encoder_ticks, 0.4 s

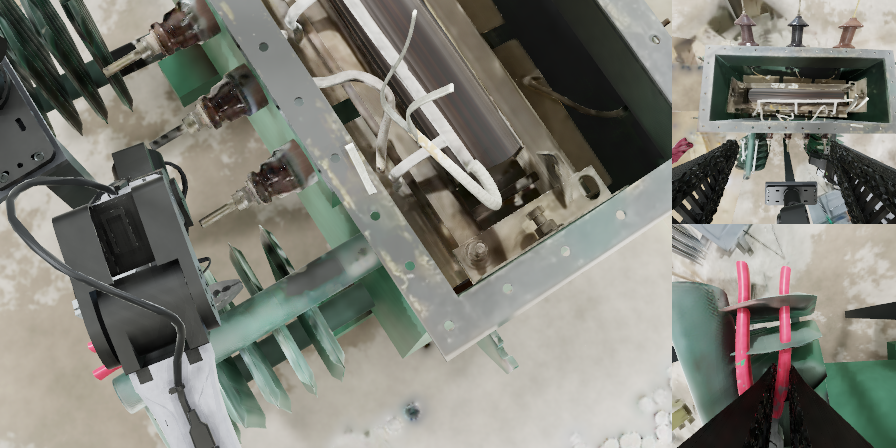R joints 79 163 92 -35 -14 -88, 25 52 602, -28 -22 -93, 21 93 -29, 14. L joints 12 78 99 -84 7 10, 278 331 1156, 46 -2 -89, 0 -100 2, 94. Camera 120 -176 1862, 10 16 -98, 84 -53 0
2949,3904,3092,1654,1890,1042,14,2185,2933,3176,1088,2128,2162,94

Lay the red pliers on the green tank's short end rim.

2903,3645,2890,1607,1870,1065,0,2185,2933,3176,1088,2128,2162,94
